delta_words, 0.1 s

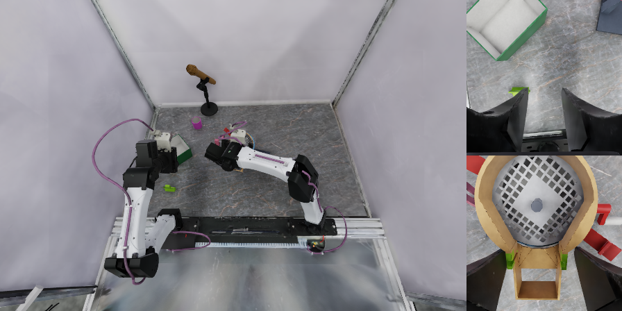R -9 805 465, 25 60 76, 96 -5 -27, 83. L -291 735 393, 7 70 71, 99 1 -11, 39. Camera 971, -4 87 50, 100 5 0

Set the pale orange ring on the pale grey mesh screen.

R left 7 up 11 near 9 tipleft 1 open 1 L right 0 tipaway 0 open 1
